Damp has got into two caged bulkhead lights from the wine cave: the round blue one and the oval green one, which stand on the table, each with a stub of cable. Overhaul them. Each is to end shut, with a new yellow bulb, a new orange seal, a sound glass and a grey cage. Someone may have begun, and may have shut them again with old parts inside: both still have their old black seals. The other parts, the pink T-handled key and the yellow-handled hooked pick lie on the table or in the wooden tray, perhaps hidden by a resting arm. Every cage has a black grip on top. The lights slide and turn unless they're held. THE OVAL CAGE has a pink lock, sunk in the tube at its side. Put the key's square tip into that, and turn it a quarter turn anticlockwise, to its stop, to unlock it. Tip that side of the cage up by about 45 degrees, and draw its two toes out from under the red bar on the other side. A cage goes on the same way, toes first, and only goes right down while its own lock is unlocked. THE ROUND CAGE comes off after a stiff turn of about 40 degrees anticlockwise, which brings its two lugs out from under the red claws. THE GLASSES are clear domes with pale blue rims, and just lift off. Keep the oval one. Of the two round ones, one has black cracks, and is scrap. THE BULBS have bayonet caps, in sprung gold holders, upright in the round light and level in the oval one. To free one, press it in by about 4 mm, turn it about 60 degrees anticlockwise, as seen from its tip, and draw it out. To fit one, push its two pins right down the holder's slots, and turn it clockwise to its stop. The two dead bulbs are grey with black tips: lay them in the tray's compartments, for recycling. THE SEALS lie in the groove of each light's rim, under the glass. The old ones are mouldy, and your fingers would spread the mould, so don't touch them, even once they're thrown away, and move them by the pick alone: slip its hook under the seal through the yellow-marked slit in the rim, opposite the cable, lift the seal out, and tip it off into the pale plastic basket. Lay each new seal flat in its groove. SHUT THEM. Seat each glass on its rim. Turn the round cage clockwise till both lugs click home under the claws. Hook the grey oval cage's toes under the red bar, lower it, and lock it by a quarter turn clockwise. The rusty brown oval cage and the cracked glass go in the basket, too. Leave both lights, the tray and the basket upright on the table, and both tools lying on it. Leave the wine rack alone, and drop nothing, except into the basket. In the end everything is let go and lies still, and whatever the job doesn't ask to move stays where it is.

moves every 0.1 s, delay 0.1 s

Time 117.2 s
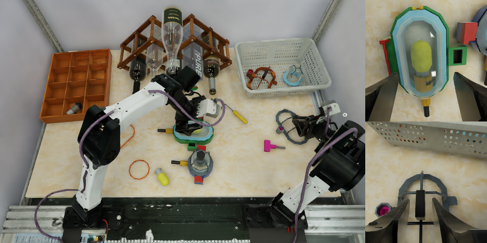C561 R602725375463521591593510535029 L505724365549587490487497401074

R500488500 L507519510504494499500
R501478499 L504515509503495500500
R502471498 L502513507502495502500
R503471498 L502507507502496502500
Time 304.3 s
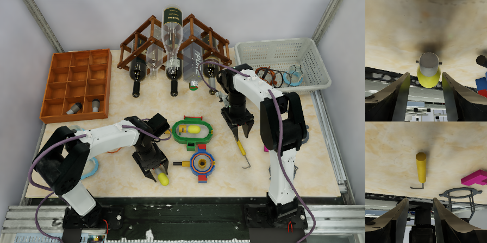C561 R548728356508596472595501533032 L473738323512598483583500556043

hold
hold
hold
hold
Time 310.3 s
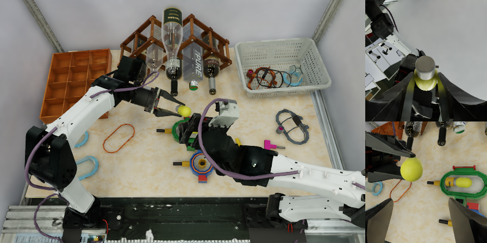C561 R503675344470528591586548514074 L496679356589543490534449579031

R493495503506509505500
R494496503505508504500
R497494504504507505500
R499494504504506504500
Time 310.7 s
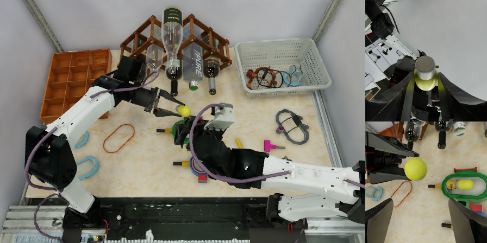C561 R501676343474525593587548512074 L496679356589543490534449579031

R500493504503505505500
R500493503503504504500
R499494503503504504500
R499494503503504504500
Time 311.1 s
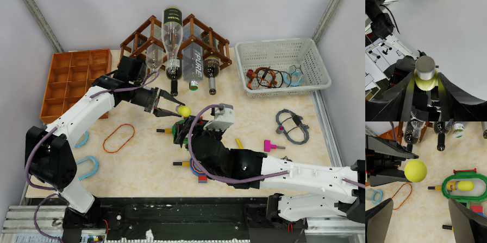C561 R501675344475524594587549510074 L496679356589544490534449579031

R499496502502503503500
R500498501
hold
hold
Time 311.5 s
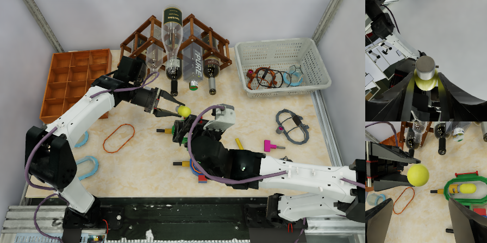C561 R501674344477521595586551509074 L496679356589544490534449579031

hold
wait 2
R498500507
R497498513
R496498519500498500500
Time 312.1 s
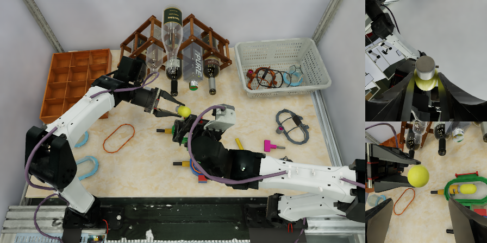C561 R501674345478521595585551508074 L496679356589544490534449579031

R494496520
R494493514500496501500
R492494511501495500500
R491494509501495500500
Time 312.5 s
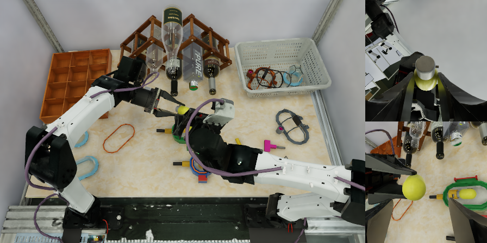C561 R501675350479522595585552507074 L496679356589544490534449579031

R492493511501496500500
R493494511501497500500
R493494511501497500500
R493492511501497501500
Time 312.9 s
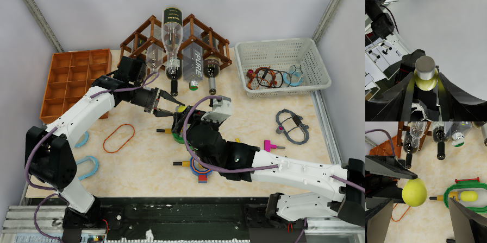C561 R500676352479522595586551507074 L496679356589544490534449579031

R493491510501497501500
R494490507501496501500
R494488505501496501500
R495488503501496501500
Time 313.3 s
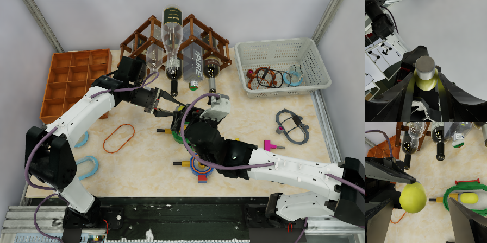C561 R499677354479523595586551507074 L496679356589544490534449579031

R495488503501497501500
R495488503501497501500
R495487503501497501500
R496488503501497501500
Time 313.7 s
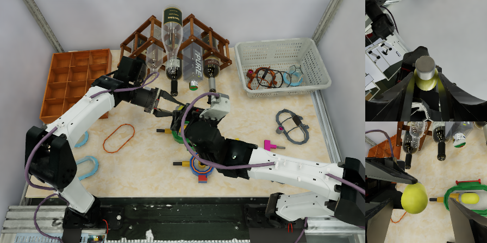C561 R499676354478523595586551508074 L496679356589544490534449579031

R498492502
R499497500
hold
hold
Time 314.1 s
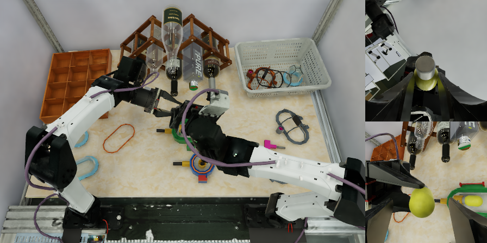C561 R498674355475522594585551510074 L496679356589544490534449579031

hold
R502499501
R503498503
R503499503
R502498502
R501498501501501501460
R501498500501501501460
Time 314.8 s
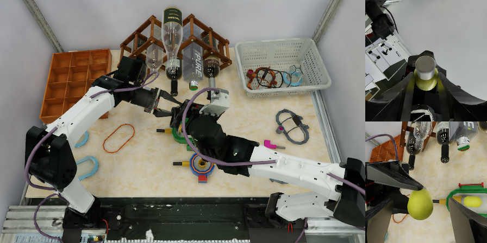C561 R498674356476522594585551510069 L496679356589544490534449579031

R501498500501501501460
R501498500501501501464
R501499500500501501468
R501499500500501501469
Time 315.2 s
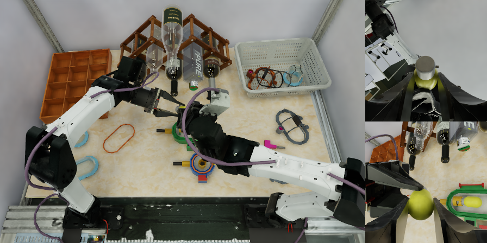C561 R498674356476522594585551510032 L496679356589544490534449579031

R501499500500501501469
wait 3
R502499501
hold
L500499500500500500514
L500499500500500500514
L500499500500500500513
hold
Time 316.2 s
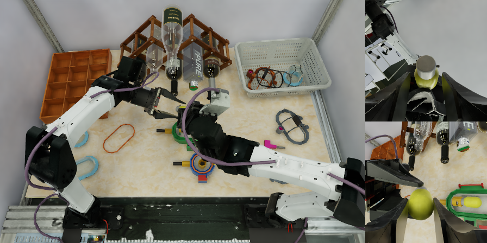C561 R498674356476522595585551510032 L496679356589544490534449579043

hold
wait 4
L492495501
L483491502
L470486501505502499500
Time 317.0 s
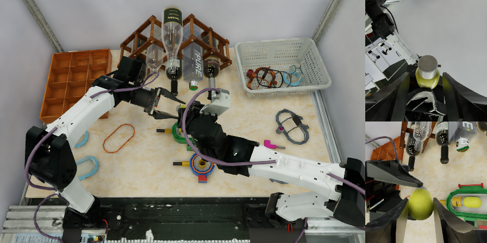C561 R499674356477522595585551509032 L495679356589544490534450580044

L460482501511504498500
L469486497511505498500
R501506496500493496490 L475492491516507498500
R502512493500486491490 L480497487520509498500
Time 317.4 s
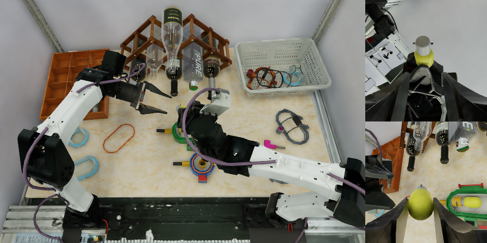C561 R499674356476522595585552510032 L485675359589544494533444576044

R503519491499480487490 L479499487525511497500
R504526490499476483490 L476501489527511497500
R501531488499474481490 L476505490528511497500
R499535485498472479490 L477507489528511497500
